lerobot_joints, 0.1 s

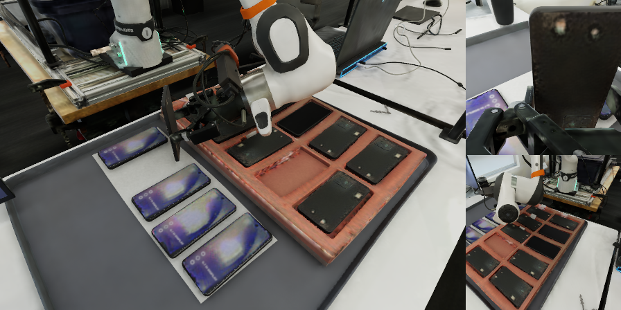R joints -19 46 19 -98 -55 81 -23, 459 -221 109, -62 -68 -38, -75 67 2, 75. Camera 858 -480 466, -47 54 -69, 74 67 2
{"j1.pos": -18.7, "j2.pos": 45.9, "j3.pos": 18.5, "j4.pos": -97.7, "j5.pos": -55.0, "j6.pos": 80.7, "j7.pos": -22.6, "grip.pos": 86}

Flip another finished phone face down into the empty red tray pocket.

{"j1.pos": -22.8, "j2.pos": 35.8, "j3.pos": 23.0, "j4.pos": -102.3, "j5.pos": -51.1, "j6.pos": 85.8, "j7.pos": -30.0, "grip.pos": 51}
